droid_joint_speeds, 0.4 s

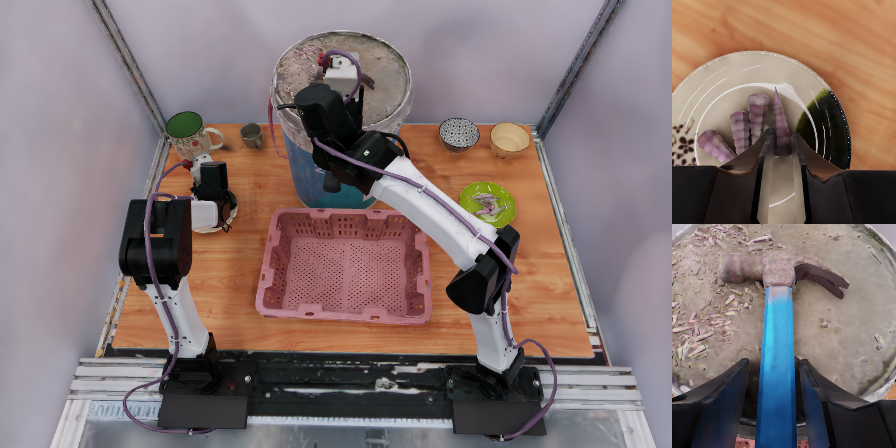R joints 52 117 130 -33 52 17, 431 24 382, 97 -5 -22, -5 -100 -2, 43. L joints 0 111 55 14 -22 -19, 453 359 25, 68 38 -63, 49 -87 1, 16. Camera -175 5 968, 51 3 -86, 2 -100 -2

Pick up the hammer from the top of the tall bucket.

[0.00, 0.00, 0.01, -0.02, 0.00, 0.00, 1.00, 0.00, -0.01, -0.01, 0.01, 0.02, 0.02, 1.00]
